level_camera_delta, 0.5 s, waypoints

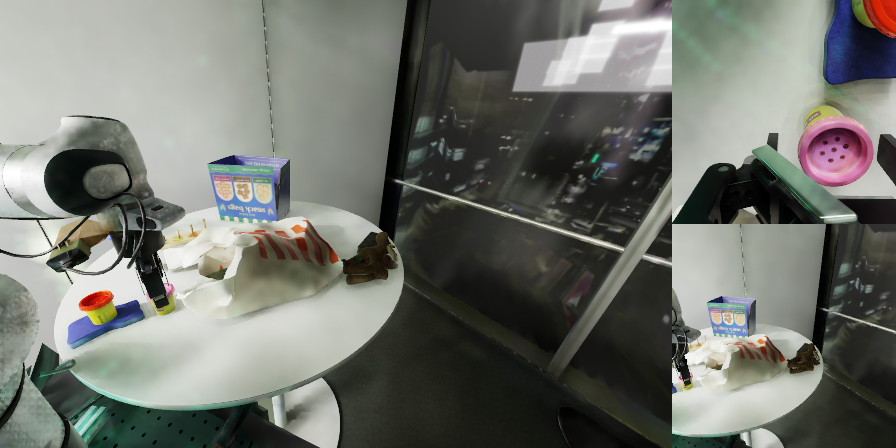R -367 377 405, 0 100 1, -64 0 77, 73. Camera 426, 2 43 90, 100 -4 0

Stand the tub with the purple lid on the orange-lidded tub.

R499501503499501500499
